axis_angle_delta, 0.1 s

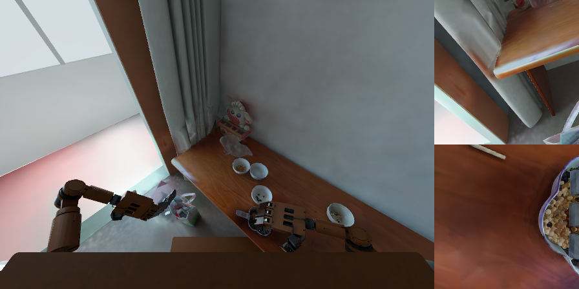R 244 -303 60, -30 -37 -88, -91 -17 39, 80, tips -132 -42 140, -182 -131 122, -160 -161 119, -136 -189 111. L 447 395 112, 91 31 -26, 32 -95 -1, 121, tips -131 38 143, -216 178 107, -191 209 105, -162 233 93. Base. Camera 89 2 880, 68 0 -73, 0 -100 0

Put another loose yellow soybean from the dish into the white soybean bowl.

right position: -0.1 -0.3 0.0; rotation: -0.65 0.76 -0.01 0.2; gripper: 7.9; thumb: 0.0 -0.1 -0.1; index: 0.1 0.0 0.1; middle: 0.0 0.0 0.0; ring: 0.0 0.0 0.0
left position: 0.0 0.0 0.0; thumb: 0.0 -0.1 0.0; index: 0.1 0.0 0.1; middle: 0.1 -0.1 0.1; ring: 0.1 -0.1 0.1
base: 0.0 0.0 0.0
